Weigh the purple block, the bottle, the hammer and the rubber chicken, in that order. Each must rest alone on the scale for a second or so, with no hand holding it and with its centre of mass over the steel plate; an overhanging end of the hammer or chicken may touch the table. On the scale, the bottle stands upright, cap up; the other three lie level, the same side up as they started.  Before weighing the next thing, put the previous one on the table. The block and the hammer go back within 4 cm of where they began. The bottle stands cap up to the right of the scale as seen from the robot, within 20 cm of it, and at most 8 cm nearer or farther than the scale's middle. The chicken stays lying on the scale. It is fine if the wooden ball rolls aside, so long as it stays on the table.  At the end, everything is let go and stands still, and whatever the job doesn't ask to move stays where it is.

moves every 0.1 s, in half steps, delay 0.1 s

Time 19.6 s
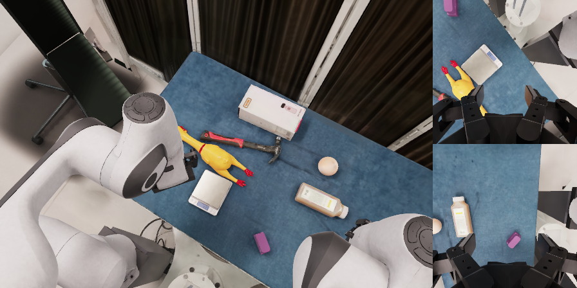C570 R567698253500600498448498415085e504611155 L468706302503599490406500467058e404618209

L423440539
L425440538503502501500
L425438538
L424436541503502501500
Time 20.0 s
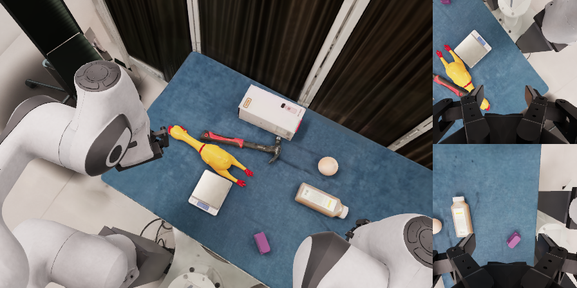C570 R567698253500600498448498415085e504611155 L452694312503600492406500467058e404620206

L425438538
L426440540501500502500
L426440540501500502500
L427438541503502501500
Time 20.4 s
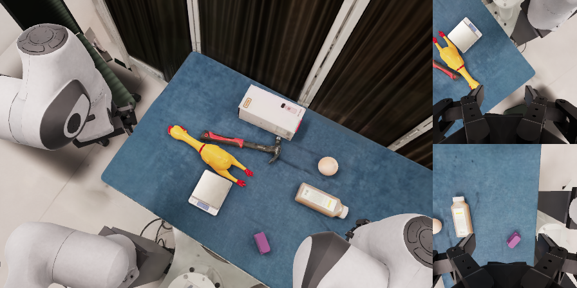C570 R567698253500600498448498415085e504611155 L436681321502600495406500466058e406618207

L427438538503502501500
L426440540
L426440540501502502500
L427438541
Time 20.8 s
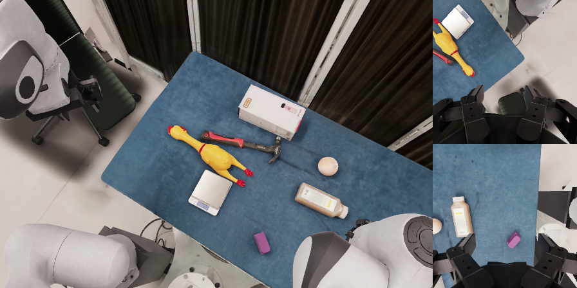C570 R567698253500600498448498415085e504611155 L417667331501600498406500467058e407614214

L427436538501500502500
L427436538
L429438540503502501500
L429438540
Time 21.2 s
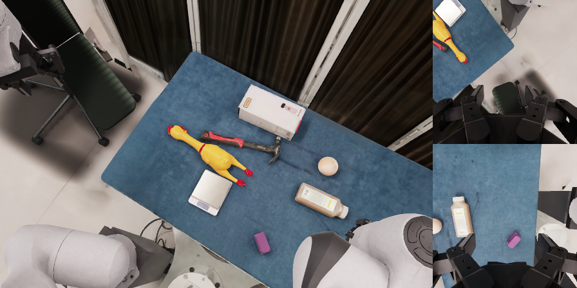C570 R567698253500600498448498415085e504611155 L403655339500600499406500466058e407611221

L461464521
L492488502
L510504494
L504498495
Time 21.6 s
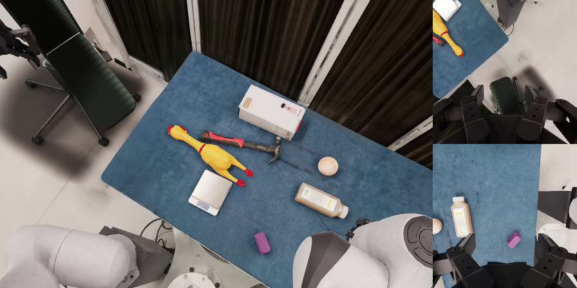C570 R567698253500600498448498415085e504611155 L396649343500600499406500467058e407608227

L501496497
hold
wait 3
R500502504499498503500e504496507
R499510517502496511500e518488522
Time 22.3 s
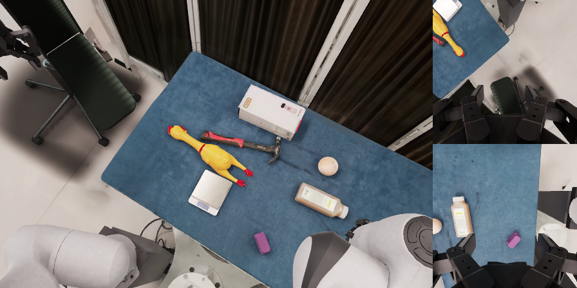C570 R567699253500600498448498415085e505611156 L396649343500600500406500467058e407609227

R497522539503494521500e536476548
R503532556506490529500e555468572
R509542569509490534500e569468592
R515552577513492537500e578476605
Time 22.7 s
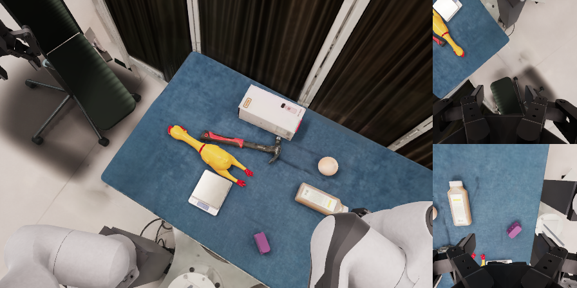C570 R566704261484599500454492412085e512607167 L396649343500600500406500467058e407609227

R525564581517494536500e585486615
R536578583518496534500e591500625
R548592576517500529500e591514630
R555602569517502525500e587530627
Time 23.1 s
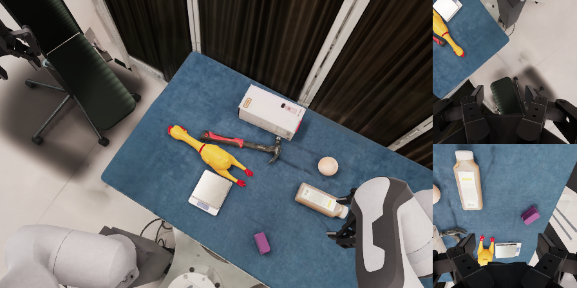C570 R572719277459591510459491409085e530605190 L396649343500600500406500467058e407609227

R560608558517504518500e581542617
R561608543516506511500e570550602
R555602530513506506500e557552587
R546588519509506504500e546550570
